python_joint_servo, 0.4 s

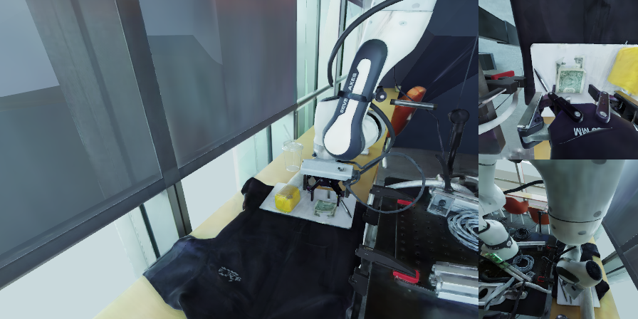R joints -10 42 -1 -128 4 170 68, 497 -106 40, 0 0 -100, 99 13 0, 79. Camera 318 568 515, 56 -72 -41, -81 -58 -9
arm.servo_j([-0.175, 0.725, -0.023, -2.238, 0.068, 2.967, 1.182])
arm.gripper.move(0.079)

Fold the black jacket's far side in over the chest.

arm.servo_j([-0.053, 0.510, -0.032, -2.344, -0.009, 2.918, 1.116])
arm.gripper.move(0.078)
